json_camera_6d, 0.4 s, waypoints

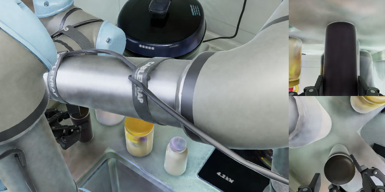R -180 22 857, 0 67 74, 20 73 -66, 66. L -179 62 901, 68 -28 67, -69 -53 49, 53. Camera 799, 0 -67 -74
{"right": {"position": [-0.180, 0.022, 0.857], "rotation": [0.979, -0.153, 0.135, 0.204, 0.727, -0.656], "gripper": 0.066}, "left": {"position": [-0.179, 0.062, 0.901], "rotation": [-0.222, 0.802, 0.555, -0.694, -0.530, 0.487], "gripper": 0.053}}

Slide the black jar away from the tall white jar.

{"right": {"position": [-0.180, 0.018, 0.852], "rotation": [0.979, -0.153, 0.135, 0.204, 0.727, -0.656], "gripper": 0.066}, "left": {"position": [-0.182, 0.066, 0.897], "rotation": [-0.223, 0.801, 0.555, -0.694, -0.531, 0.487], "gripper": 0.013}}
